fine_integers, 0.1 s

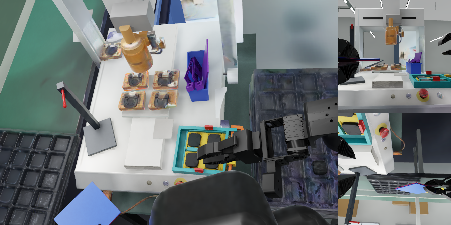R 316 -38 154, 26 86 -43, 14 41 90, 27. L 226 272 110, 87 -49 0, 0 0 -100, 5. Camera -1 -9 967, 50 3 -86, -25 -95 -18
31580,-3758,15379,3953,25094,15834,2708,22564,27190,10958,-9280,15764,-15778,498

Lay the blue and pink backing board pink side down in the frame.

30706,-3779,16748,3319,22768,18759,1975,24106,21432,13301,-7447,17368,-17384,0
